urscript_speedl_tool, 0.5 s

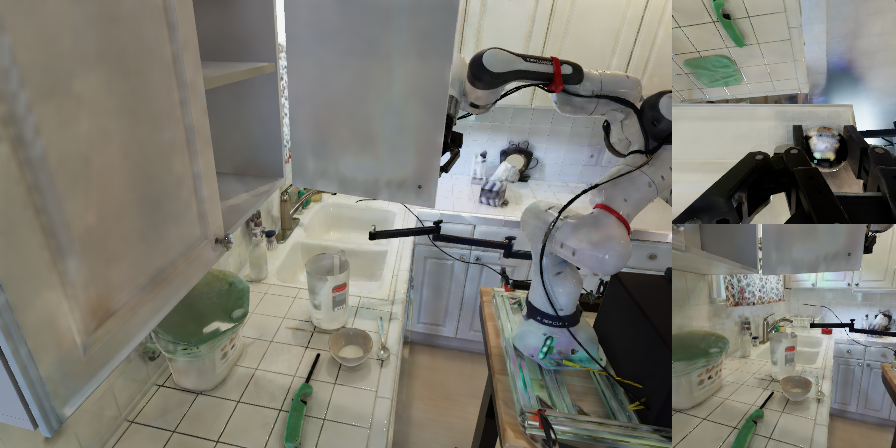R 214 335 920, -26 73 -63, 92 -1 -39, 34. Camera 856, 0 44 90, 100 0 0

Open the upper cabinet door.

speedl(in_tool([0.052, -0.007, -0.044, -0.13, -0.01, -0.14]), a=5)
rq_move(254)
